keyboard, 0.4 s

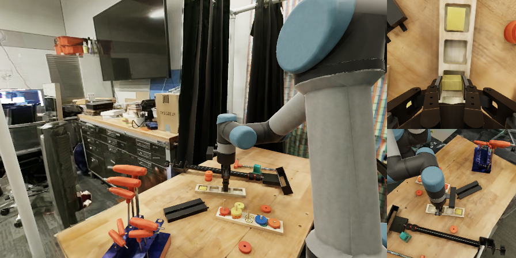R 127 428 722, 0 100 0, 15 0 99, 29. Camera 465, 0 24 97, 100 2 0

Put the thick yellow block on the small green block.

> d42 r63 w29 e6 x29
